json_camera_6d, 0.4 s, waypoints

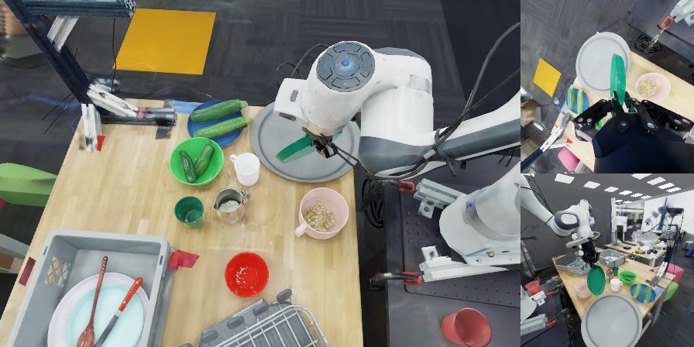R 120 -81 755, 4 16 99, 43 89 -16, 20. Camera 909, 0 -45 -89
{"arm": {"position": [0.120, -0.081, 0.755], "rotation": [0.902, -0.431, 0.030, 0.430, 0.888, -0.161], "gripper": 0.020}}

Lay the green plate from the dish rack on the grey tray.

{"arm": {"position": [0.140, -0.194, 0.893], "rotation": [0.987, -0.160, 0.029, 0.157, 0.985, 0.077], "gripper": 0.000}}
